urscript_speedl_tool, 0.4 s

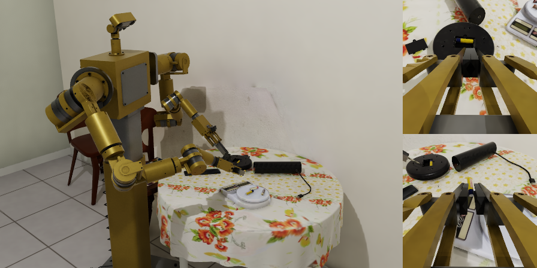R 169 782 1650, 57 53 63, 74 -1 -67, 10. L 118 800 1921, 63 69 -34, -40 -8 -91, 0. Camera 875, 0 34 94, 100 0 0

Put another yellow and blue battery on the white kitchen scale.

speedl(in_tool([-0.085, 0.122, -0.094, -0.21, 0.02, 0.13]), a=5) # right
rq_move(243) # right
speedl(in_tool([0.000, 0.000, 0.000, 0.00, 0.00, 0.00]), a=5) # left
rq_move(255) # left
